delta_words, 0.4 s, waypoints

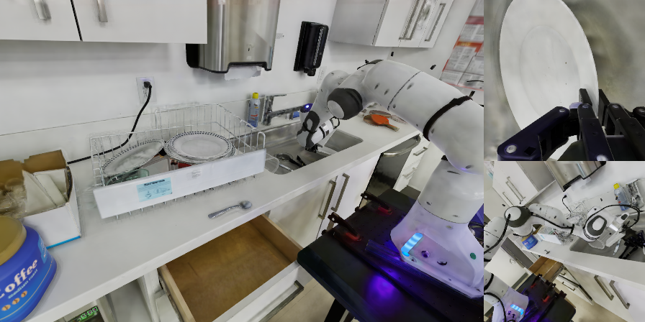R 475 608 1218, 42 83 36, -60 55 -58, 13. Camera 675, 4 50 86, 100 -7 0

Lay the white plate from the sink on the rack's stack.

R left 37 up 166 near 54 tipaway 5 ccw 5 tipright 6 close 12
